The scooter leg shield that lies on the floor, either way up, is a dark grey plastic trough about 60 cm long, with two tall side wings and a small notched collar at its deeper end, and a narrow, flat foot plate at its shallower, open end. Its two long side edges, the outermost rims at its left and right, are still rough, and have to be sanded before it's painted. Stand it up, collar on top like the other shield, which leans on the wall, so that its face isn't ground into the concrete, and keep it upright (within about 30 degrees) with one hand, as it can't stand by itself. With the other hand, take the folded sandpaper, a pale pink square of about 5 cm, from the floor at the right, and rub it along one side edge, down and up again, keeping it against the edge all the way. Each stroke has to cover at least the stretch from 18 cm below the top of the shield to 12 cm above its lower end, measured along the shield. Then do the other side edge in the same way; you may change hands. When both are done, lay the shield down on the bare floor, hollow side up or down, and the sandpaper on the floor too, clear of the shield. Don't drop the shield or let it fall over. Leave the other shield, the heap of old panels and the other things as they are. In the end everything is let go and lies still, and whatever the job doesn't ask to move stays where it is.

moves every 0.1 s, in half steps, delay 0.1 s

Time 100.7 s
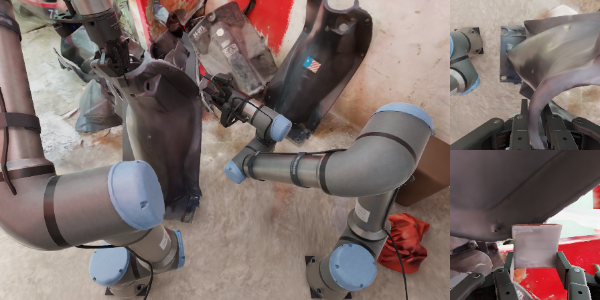C556 R489640418422495563510401505049 L439613380511598484508516598017

R531500488 L500492500
R525500492 L500492500
R525500492 L500488500
R527502492 L500482500
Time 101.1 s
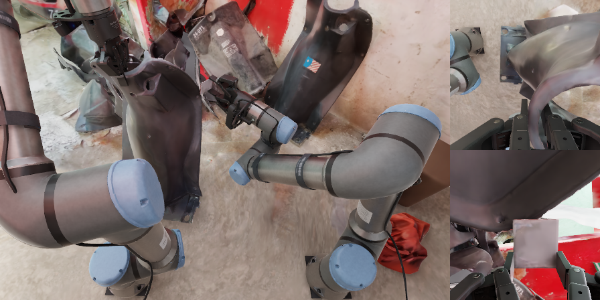C556 R493640417422495563510401505049 L438612380511598483508516598017

R533502491 L500478500
R525502492 L500484500
R523498488 L498490496502508500490
R523496484496500500490 L496496494502512500490
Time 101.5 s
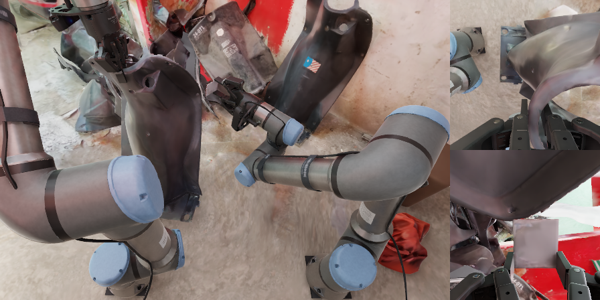C556 R498640415422495563510401505049 L438609380511598483508516598017

R528496480494502498490 L497494490504516502490
R528498480492502497490 L499494488504516502490
R526498480492502497490 L499494488506516502490
R524498482494502500490 L497496490504516500490
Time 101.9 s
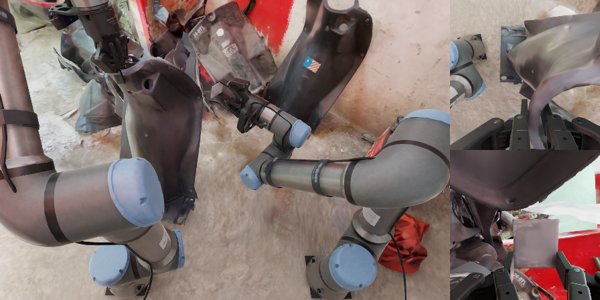C556 R503640412423498564509401508049 L438609379509598483517515597017

R524496482494502500490 L497494492506514500490
R524498480494502498490 L499492492506516500490
R526496478492502497490 L499490492508516501490
R524498478492504497490 L498492494508518503490
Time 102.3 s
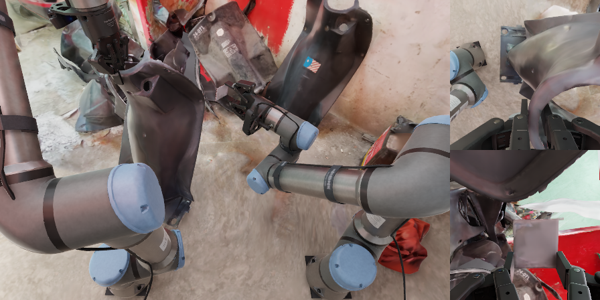C556 R507639408424502564508401512049 L438608377507599486526512596017

R524498478492504497490 L498492494508518503490
R515498483494502498490 L498494496506512502490
R515498483494502498490 L498492496506514500490
R516498481492502499490 L498490498506516500490
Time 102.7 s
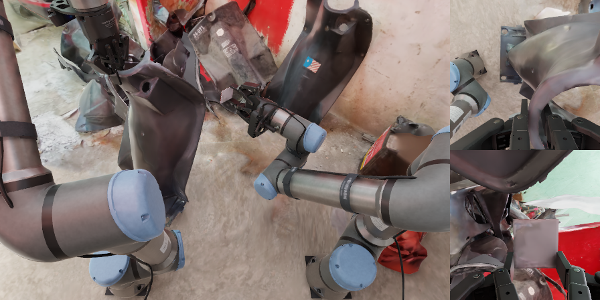C556 R511639405425506566507402516049 L437607377505599488535509593017

R520498474490502497490 L498488496508522501490
R520496474490502497490 L498486496510522501490
R514498481494502498490 L498488498508514501490
R512498481492502499490 L496492498506516500490
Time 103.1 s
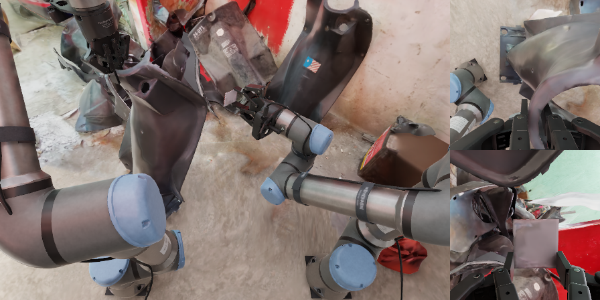C556 R514638401426510566506403522049 L437606376503600492547505588017

R512500479492502497490 L496494498506518500490
R514496471488504497490 L494490496508524499490
R514498475490504497490 L496490496508520499490
R512498473490504497490 L496492494506522498490
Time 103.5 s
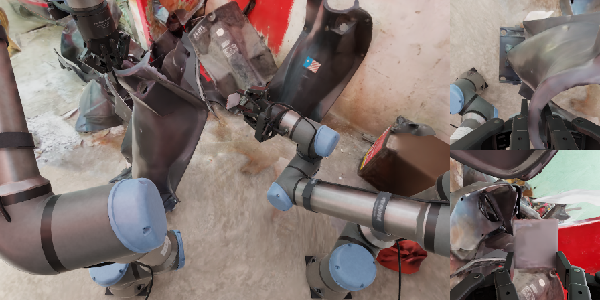C556 R516638397427515567505404527049 L437605376503600495557502582017

R512500473490502497490 L497494492506524500490
R511496469490504497490 L495494492506526500490
R510498475490504497490 L494494494506520500490
R508498473490504497490 L494496494504522500490
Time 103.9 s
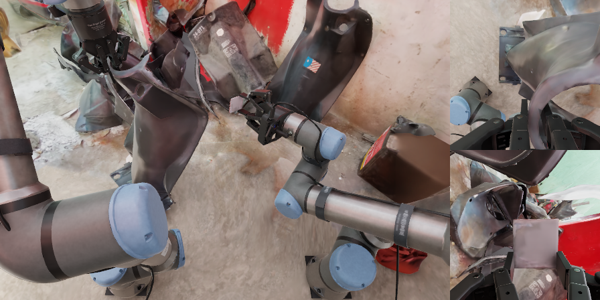C556 R518638392429520567504406533049 L436604374503600498568500573017

R508500473490502497490 L497496492504522498490
R509498469490502497490 L497496490504526498490
R506498474492502497490 L497496490504520498490
R506498474490504497490 L497496492504522500490
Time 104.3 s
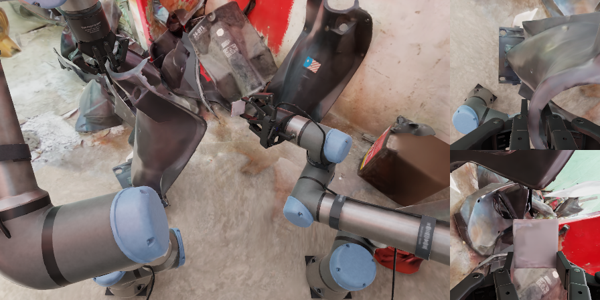C556 R520637387430525567503408538049 L436603373503600499578498563017

R504500472490504497490 L497496490504524500490
R507500466488504497490 L497496490506528500490
R504500474490502497490 L497498492504522500490
R504500474490502497490 L497498492504522498490
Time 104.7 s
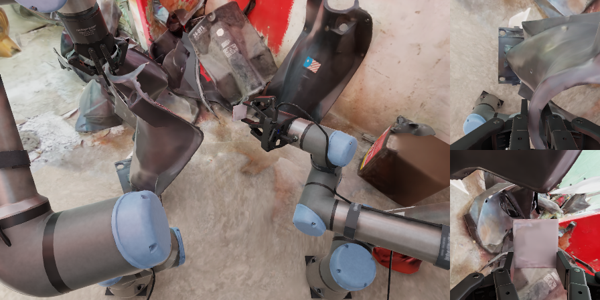C556 R521637381432531567502410544049 L435603371503600500586497550017

R502500474490504497490 L497498490502524498490
R503496468488504497490 L497498486504528498490
R502498478492504497490 L499498490502520500490
R502496476492502497490 L499498492504520500490
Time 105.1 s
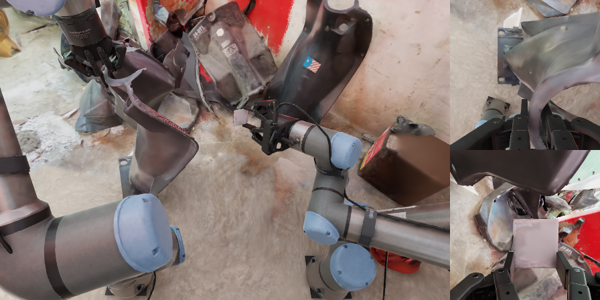C556 R521637377434537566501413550049 L435603369504600501593496537017

R502498474490502497490 L497498492502522500490
R505500466488504497490 L497498488504528500490
R502498476492504497490 L499498492502520500490
R502498476492504497490 L501498492502520500490
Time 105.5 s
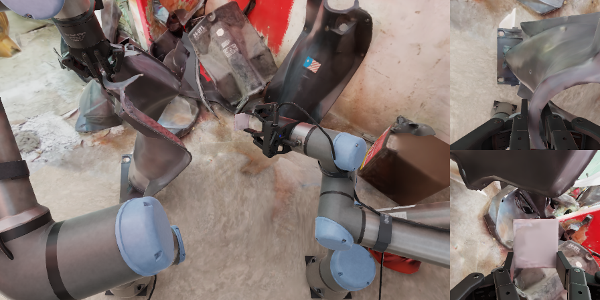C556 R522637372436542565501416555049 L434603368504600501597495523017

R502500474490502497490 L499498492502522500490
R503498466488502497490 L499500488504528500490
R500498476492502497490 L499500490504522500490
R500496476492504497490 L499500492502522500490
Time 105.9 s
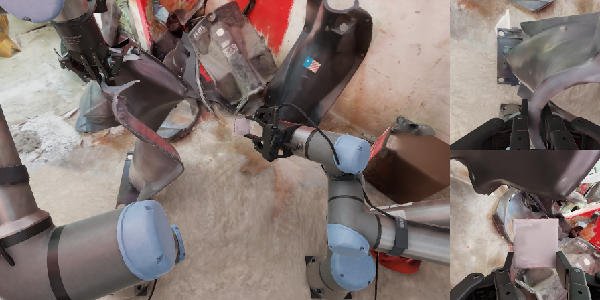C556 R522637367438547563500420559049 L434604366505600502599495509017

R500498474490504497490 L499498492502522500490
R501496466488504497490 L501500488502528500490
R502498476490502499490 L501498492502520500490
R500498476492502499490 L501498492502522500490
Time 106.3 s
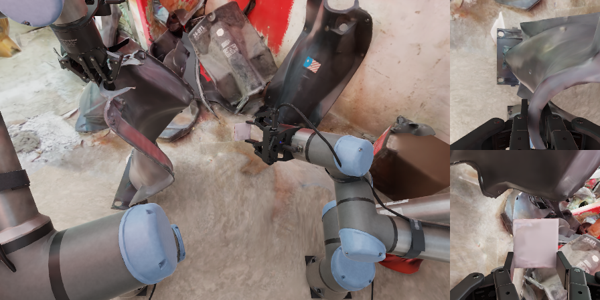C556 R522637362440552561499423564049 L434604364505600501600495494017

R500498474490504497490 L501498492502522500490
R499496466488504497490 L501500490504528500490
R500496476490504497490 L501500492502520500490
R500498476492502497490 L501500492502520500490
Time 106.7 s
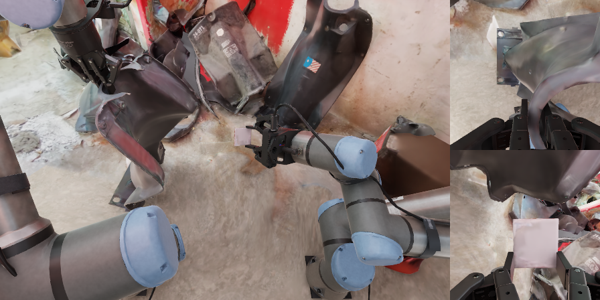C556 R523637357442557559500428569049 L435604363505600501598495480017

R500498474490502497490 L503500492502522500490
R499498466488504497490 L503500490504530500490
R500498476492504499490 L503500492504522500490
R498498476492504497490 L502500494504522500490
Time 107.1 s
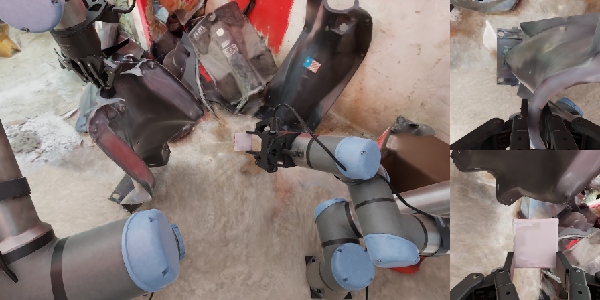C556 R523637352444561556500432573049 L435605361505600502594495465017

R498498476490502497490 L502500494502522500490
R495498467486504495490 L505500492502528500490
R496500478492502497490 L502500494502520500490
R494500475492502497490 L504500494504520500490
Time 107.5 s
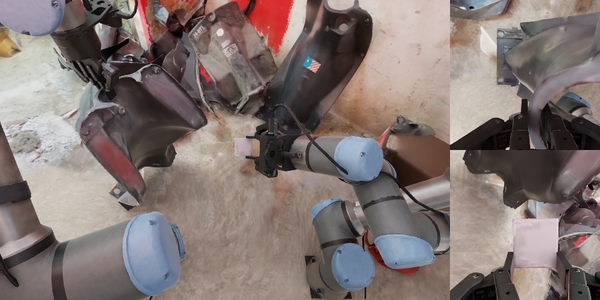C556 R522637347447566553500437577049 L435605360506600502588496452017

R494500475490502497490 L504500494504524500490
R493500467486504497490 L507500493504530500490
R491500467486504497490 L507500493504532500490
R491500467486504497490 L509502493504532500490
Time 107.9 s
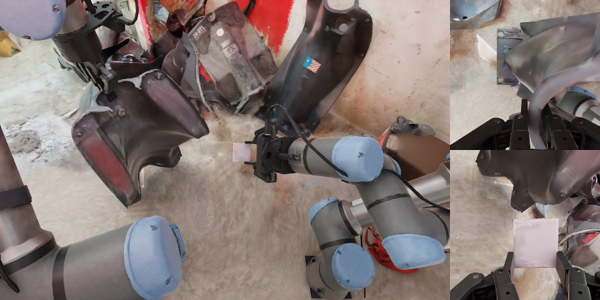C556 R521637343449570550500442581049 L436605359506600502579497439017

R488500469488504495490 L509502493504532502490
R488500469488504495490 L510502495504532502490
R488500469486504495490 L512500495504532502490
R488500469486504497490 L512500497506530500490
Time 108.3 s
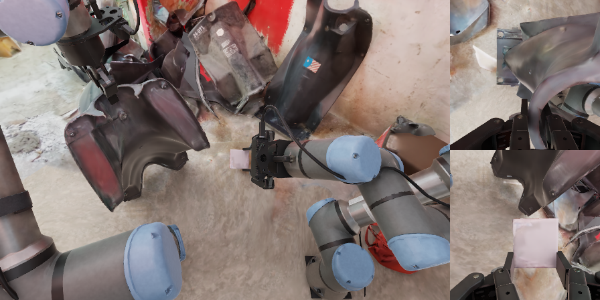C556 R520638337452575546501448586049 L438606358506600503566498425017

R488500473488504497490 L512500497506528500490
R490500475490504497490 L510502499506526500490
R490500477490504497490 L510502499504524500490
R492500479490502497490 L510500499504522500490
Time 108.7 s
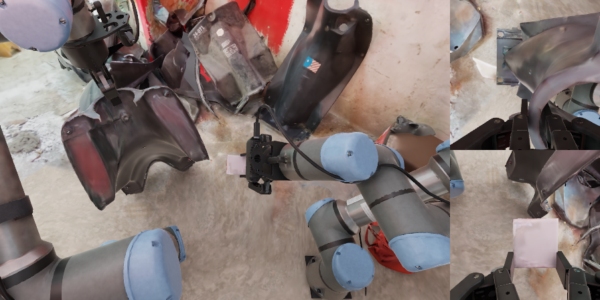C556 R518638332454579541502455589049 L440607358506600504552500414017

R489500481492502497490 L510500499504520500490
R491500483492502497490 L512500501504518500490
R491500483492502497490 L512500501504516500490
R493500485492502497490 L510498501504514500490
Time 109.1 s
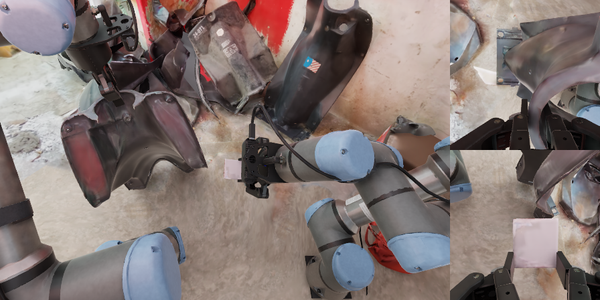C556 R516638329456582537503460591049 L441607358507600505541502409017

R495500488494502498490 L508500501504514500490
R495500490 L508500503504512500490
R495500492496502498490 L508500501502510500490
R495500492 L506498500502508500490
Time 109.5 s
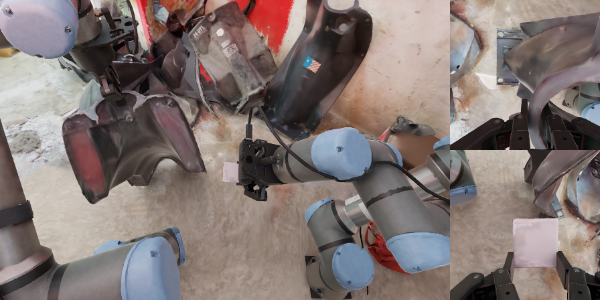C556 R516638327457583535503463593049 L443607358507600506533503406017

R494500494496502498490 L506498500502508500490
R494500494 L506498502504510498490
R494498494496500500490 L506498502504508500490
R496500494 L504500500502508500490
